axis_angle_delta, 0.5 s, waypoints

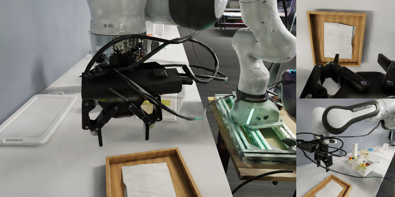R 458 507 155, 2 0 -100, 96 29 2, 87. Camera 386 841 427, 6 -89 -46, -100 -7 0

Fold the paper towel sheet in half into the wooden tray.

position: 0.1 0.1 -0.4; rotation: -0.58 0.61 -0.55 0.5; gripper: 8.7
